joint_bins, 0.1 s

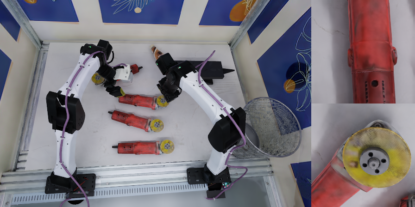R joints 29 112 101 -71 0 91, 358 -110 151, 13 9 -99, -87 -47 -16, 39. L joints -16 133 125 -80 39 87, 407 73 139, -17 -60 -78, -97 23 3, 77. Camera -18 23 925, 39 -10 -91, -6 -99 9

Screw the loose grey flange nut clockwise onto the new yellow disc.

done
